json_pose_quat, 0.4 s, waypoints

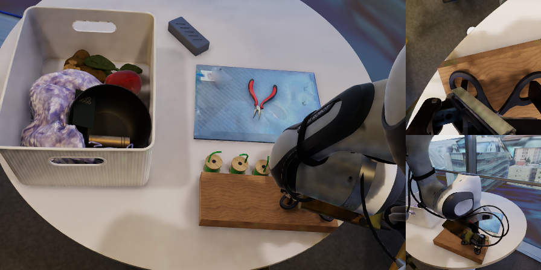R 356 -119 57, -1 1 -100, 22 98 0, 72. Camera -26 190 847, 56 -9 -83, 3 -99 13
{"arm": {"position": [0.356, -0.119, 0.057], "rotation": [0.006, -0.108, -0.994, -0.002], "gripper": 0.072}}

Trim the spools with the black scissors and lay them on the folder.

{"arm": {"position": [0.362, -0.101, 0.052], "rotation": [0.003, 0.007, -1.000, -0.001]}}
